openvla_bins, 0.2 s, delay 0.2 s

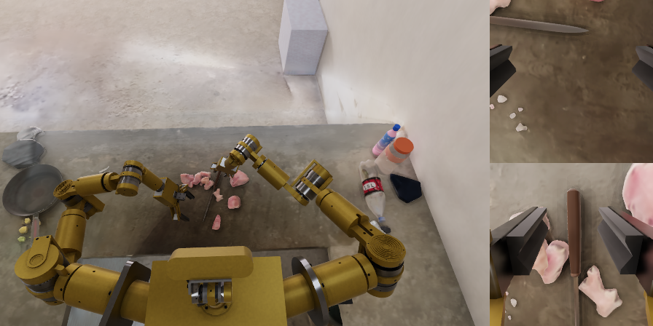R -119 46 1353, -25 18 95, 91 39 16, 44. L -238 204 1215, 36 51 78, -12 86 -50, 90. Camera 1265, 2 -50 -86

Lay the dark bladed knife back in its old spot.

124 135 137 130 131 126 81 128 128 128 128 128 128 255
